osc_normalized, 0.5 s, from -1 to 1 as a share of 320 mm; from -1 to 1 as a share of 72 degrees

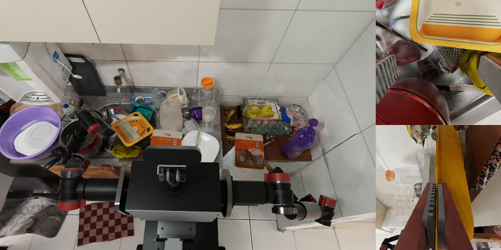R 277 -512 48, 86 52 -2, -1 -1 -100, 2. L 392 404 250, 29 -1 -96, -66 -73 -19, 70. Camera -166 -41 1321, 48 0 -88, 2 -100 1

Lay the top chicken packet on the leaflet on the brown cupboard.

[0.004, -0.002, -0.033, 0.001, -0.002, 0.000, 0.32, 0.000, 0.000, 0.000, 0.000, 0.000, 0.000, -1.00]
